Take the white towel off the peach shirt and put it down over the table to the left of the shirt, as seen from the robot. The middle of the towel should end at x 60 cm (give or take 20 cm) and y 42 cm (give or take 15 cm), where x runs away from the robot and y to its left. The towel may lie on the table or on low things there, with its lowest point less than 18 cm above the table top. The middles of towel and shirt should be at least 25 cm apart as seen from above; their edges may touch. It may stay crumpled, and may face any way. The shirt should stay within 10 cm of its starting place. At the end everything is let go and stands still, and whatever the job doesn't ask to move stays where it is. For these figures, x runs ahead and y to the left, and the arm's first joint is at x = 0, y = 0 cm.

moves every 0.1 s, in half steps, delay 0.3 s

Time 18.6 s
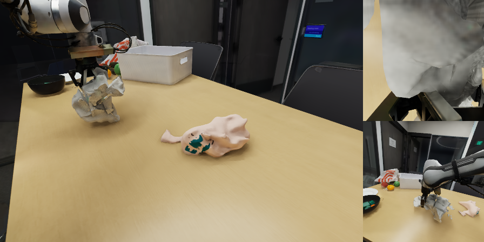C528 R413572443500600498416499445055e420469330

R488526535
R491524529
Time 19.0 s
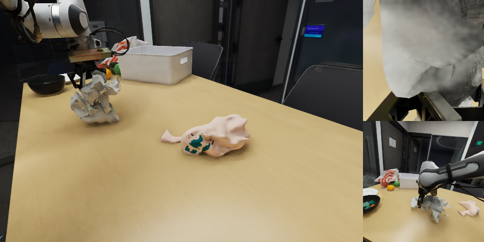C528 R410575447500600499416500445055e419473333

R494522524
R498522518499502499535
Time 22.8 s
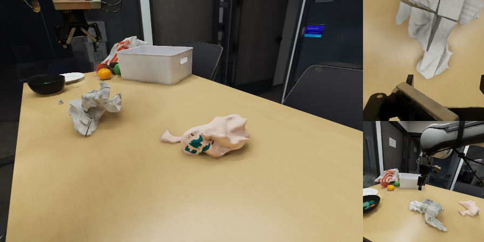C528 R409537451502600499415501448089e417471332

R500502506
R503500503
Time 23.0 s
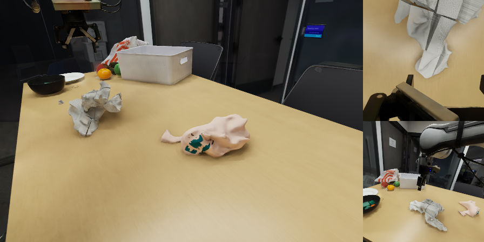C528 R408537451501600499415501447089e416471332

hold
hold
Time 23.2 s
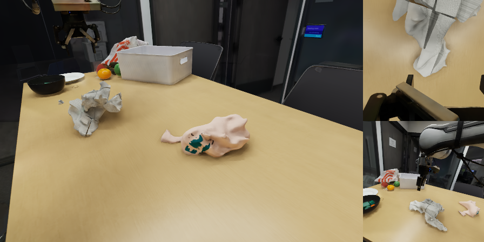C528 R408537452500600500416500446089e416472332

hold
hold
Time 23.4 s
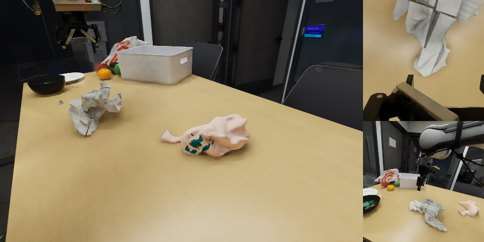C528 R408538452500600500416500446089e416472332

hold
hold
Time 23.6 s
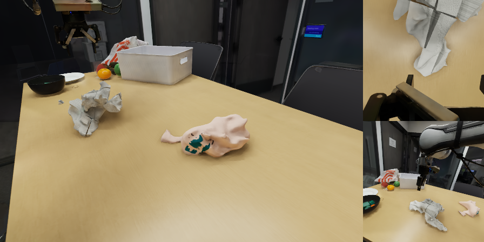C528 R408537452500600500416500446089e416472332

hold
hold
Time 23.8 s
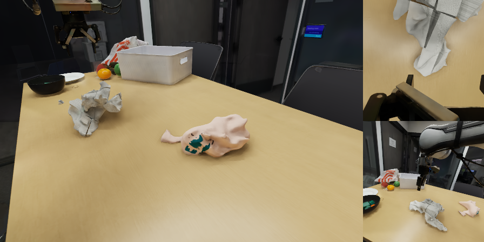C528 R408537452500600500416500446089e416472332

hold
hold
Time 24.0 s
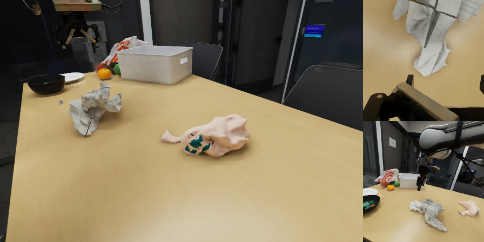C528 R408537452500600500416500446089e416472332

hold
hold
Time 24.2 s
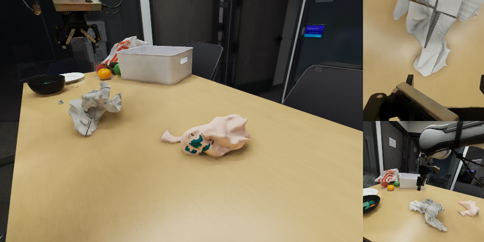C528 R408537452500600500416500446089e416472332

hold
hold
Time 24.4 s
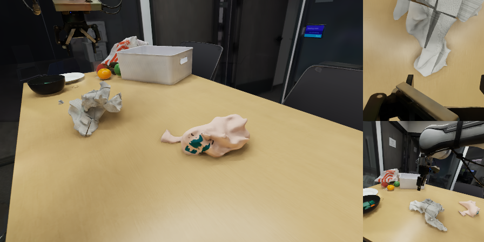C528 R408537452500600500416500446089e416472332

hold
hold
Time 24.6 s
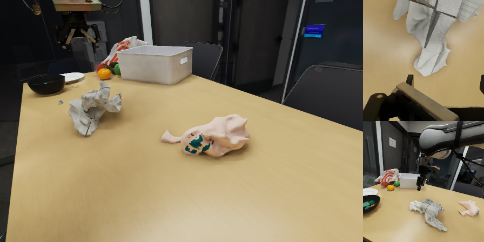C528 R408537452500600500416500446089e416472332

done
